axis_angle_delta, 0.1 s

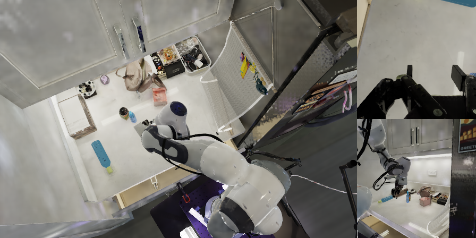R 454 124 133, 15 44 -89, 98 3 18, 60. Camera 92 186 1379, 28 -19 -94, -56 -83 0

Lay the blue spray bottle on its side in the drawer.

position: 8.6 -3.7 0.0; rotation: 0.43 0.15 -0.89 27.0; gripper: 6.0
